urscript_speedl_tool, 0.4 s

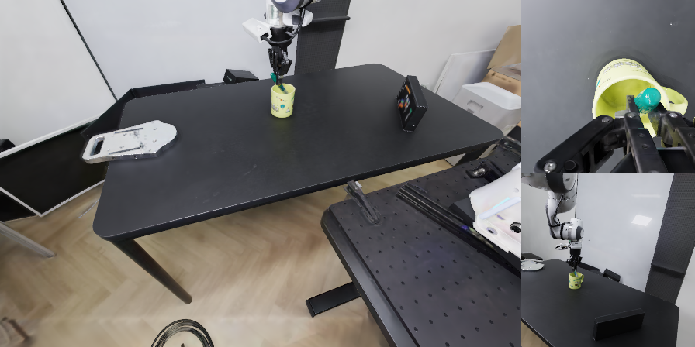R 56 327 752, -1 100 1, -35 -1 94, 17. Camera 457, -1 73 68, 100 2 0

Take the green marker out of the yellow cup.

speedl(in_tool([-0.021, -0.035, -0.144, 0.21, 0.34, -0.59]), a=5)
rq_move(255)
